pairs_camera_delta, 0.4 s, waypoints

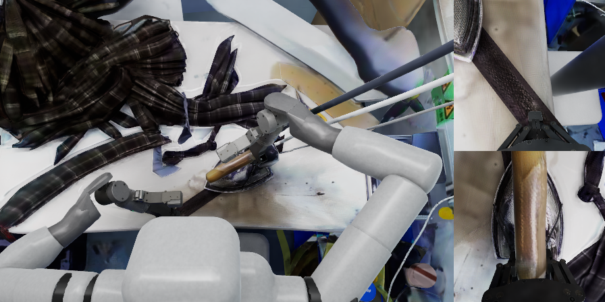R 76 16 1091, -17 38 91, -49 -83 26, 38. L -160 204 1136, 60 35 72, 0 90 -44, 0. Camera 1156, 0 -32 -95

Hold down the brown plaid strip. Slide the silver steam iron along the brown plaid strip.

R: position x=-48 y=+31 z=-4 rotation rx=-0.9 ry=-1.0 rz=-4.0 grip=-38 | L: position x=-2 y=+2 z=+3 rotation rx=-0.4 ry=-0.5 rz=-0.1
